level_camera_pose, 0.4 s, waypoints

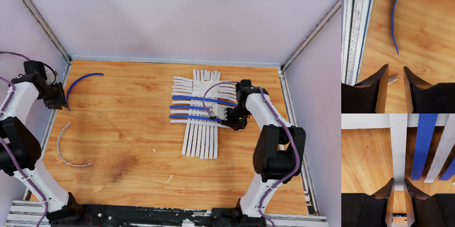R 288 829 310, -14 99 -6, 13 8 99, 14. L -483 792 397, -10 95 30, 95 1 31, 24. Camera 855, 0 91 41, 100 0 0
R572707327486599494513508599014 L379698349490595530595501531024

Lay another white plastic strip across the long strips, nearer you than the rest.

R572707327486599494513508599029 L379699350489595530595501531030
